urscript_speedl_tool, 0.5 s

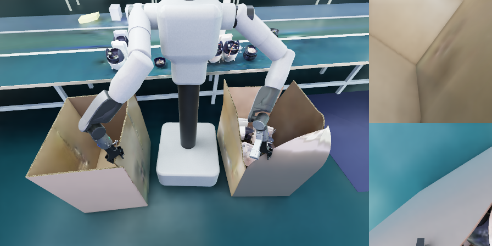R 457 913 536, 32 92 -24, -73 40 56, 29. L -349 824 471, 14 99 0, 72 -10 69, 28. Camera 748, -1 75 66, 100 1 0

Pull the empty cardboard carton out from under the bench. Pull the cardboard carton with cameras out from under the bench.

speedl(in_tool([0.024, -0.007, 0.034, 0.00, 0.00, 0.01]), a=5) # right
rq_move(203) # right
speedl(in_tool([-0.020, 0.024, 0.027, 0.00, 0.00, 0.00]), a=5) # left
rq_move(196) # left
